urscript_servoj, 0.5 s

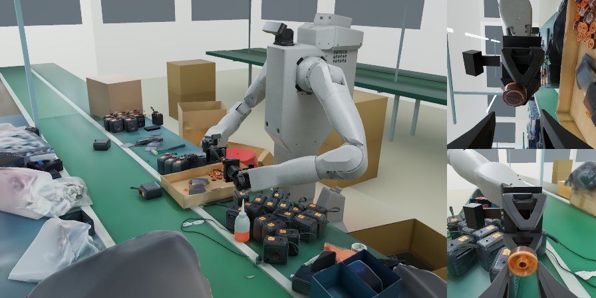R joints -13 -44 48 105 -38 10 46, 401 20 194, -1 100 0, 100 1 0, 25. L joints 17 57 -54 -104 -61 -44 -28, 405 73 197, 1 -100 0, -1 0 -100, 42. Camera 1008 1701 902, -32 -88 -34, -94 34 0
servoj([-0.2192, -0.7737, 0.8375, 1.8251, -0.6704, 0.1773, 0.7966]) # right
rq_move(183) # right
servoj([0.2991, 1.0005, -0.9419, -1.8111, -1.0574, -0.7693, -0.4888]) # left
rq_move(136) # left

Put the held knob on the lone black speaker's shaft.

rq_move(201) # right
servoj([0.3691, 1.0007, -1.0274, -1.8245, -1.0301, -0.7212, -0.4857]) # left
